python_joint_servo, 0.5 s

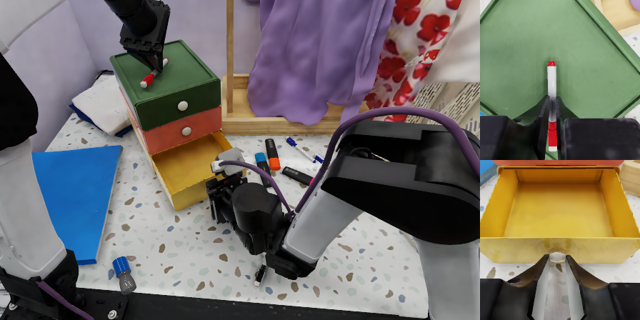R joints 66 120 39 71 31 5, 261 87 51, 81 57 -16, 57 -82 0, 22. L joints -11 107 112 -62 0 0, 434 221 242, 54 -10 -84, -19 -98 0, 8. Camera -111 8 568, 66 4 -75, 8 -100 2
right.servo_j([1.158, 2.103, 0.686, 1.240, 0.542, 0.089])
right.gripper.move(0.022)
left.servo_j([-0.195, 1.865, 1.961, -1.082, -0.002, 0.007])
left.gripper.move(0.008)

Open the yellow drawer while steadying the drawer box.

right.servo_j([1.190, 2.051, 0.631, 1.219, 0.589, 0.108])
right.gripper.move(0.000)
left.servo_j([-0.198, 1.872, 1.954, -1.094, -0.007, 0.007])
left.gripper.move(0.000)
